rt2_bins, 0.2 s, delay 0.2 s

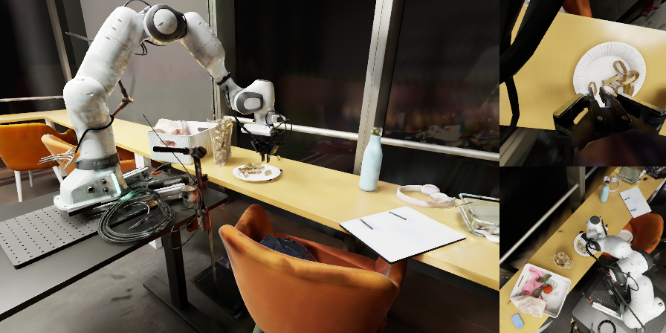R 601 -255 87, 7 1 -100, -18 98 0, 22. Camera -306 -961 466, 70 62 -34, 66 -75 -1

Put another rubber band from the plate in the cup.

0 129 128 127 128 128 128 193
